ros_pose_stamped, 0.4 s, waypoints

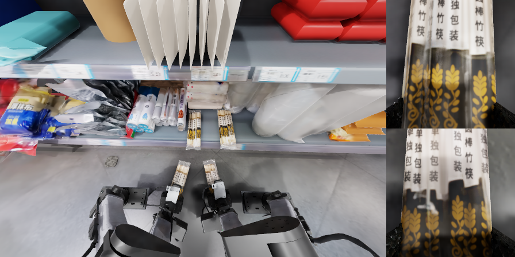R 35 -121 42, 51 4 -86, 18 -98 6, 68. L 16 110 22, 53 -10 -84, -20 -98 -1, 68. Camera 36 5 740, 50 2 -87, 3 -100 0
right_pose: {position: {x: 0.0347, y: -0.1209, z: 0.0421}, orientation: {x: 0.959, y: 0.096, z: 0.266, w: 0.007}}
right_gripper: {position: 0.0679}
left_pose: {position: {x: 0.0159, y: 0.1098, z: 0.0223}, orientation: {x: 0.955, y: -0.097, z: 0.281, w: 0.022}}
left_gripper: {position: 0.0683}

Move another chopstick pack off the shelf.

right_pose: {position: {x: 0.0391, y: -0.1070, z: 0.0268}, orientation: {x: 0.952, y: 0.084, z: 0.295, w: -0.025}}
right_gripper: {position: 0.0266}
left_pose: {position: {x: 0.0216, y: 0.1059, z: 0.0223}, orientation: {x: 0.948, y: -0.101, z: 0.300, w: 0.026}}
left_gripper: {position: 0.0279}
